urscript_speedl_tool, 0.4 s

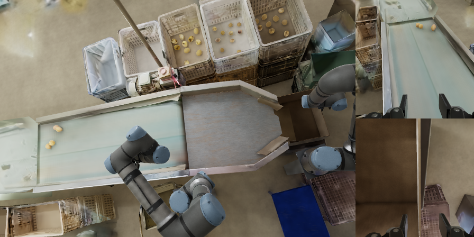R 516 1813 469, 5 97 -25, 99 -1 16, 44. L -582 1200 135, -76 64 9, 12 0 99, 45. Camera 1607, -26 94 24, 96 27 0

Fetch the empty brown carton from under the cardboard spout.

speedl(in_tool([0.024, -0.002, 0.075, 0.00, 0.00, -0.02]), a=5) # right
rq_move(126) # right
speedl(in_tool([0.001, 0.000, 0.000, -0.01, 0.00, 0.01]), a=5) # left
rq_move(127) # left
